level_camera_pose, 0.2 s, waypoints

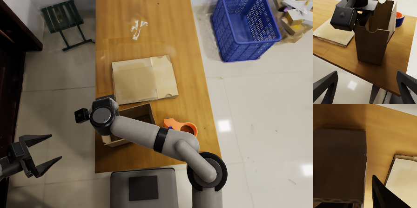R -150 719 183, -4 100 -1, -28 0 96, 20. L -312 634 54, 77 42 48, 53 0 -85, 79. Base. Camera 848, 4 95 31, 100 -4 0
R463680296496600499472500596020 L422658264577542548553500415079 B500500500

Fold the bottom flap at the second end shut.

R464674299499600498473502596022 L422658264577542548553500415080
